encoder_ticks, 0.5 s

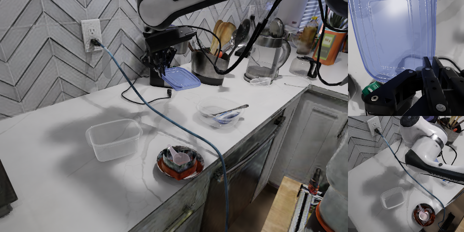R joints -25 12 24 -97 -22 110 33, 631 -92 165, 1 -27 -96, 46 86 -24, 10. Camera 143 513 470, 48 -70 -53, -80 -60 5
1766,2186,2326,945,1800,3297,2426,10

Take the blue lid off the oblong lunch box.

1680,2248,2254,989,1835,3296,2194,0
